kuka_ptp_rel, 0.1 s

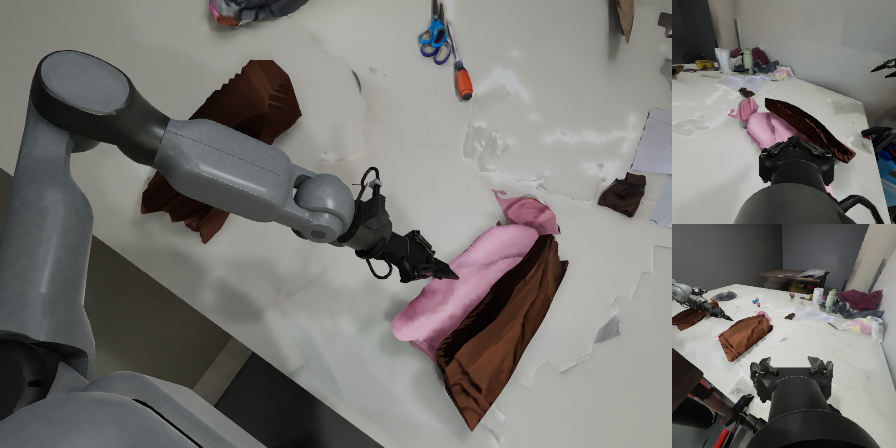R joints 54 -41 -66 94 37 -25 -78, 297 -578 266, 70 39 -60, 48 -87 0, 89. L joints 151 52 -91 -103 -93 6 0, 473 -92 135, 30 -80 -53, -86 -46 22, 0. Camera 148 -59 985, 32 21 -92, 56 -83 0

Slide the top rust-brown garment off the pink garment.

L: PTP_REL {A1 0.26, A2 0.80, A3 -0.09, A4 0.28, A5 -0.28, A6 -0.12, A7 -0.62}
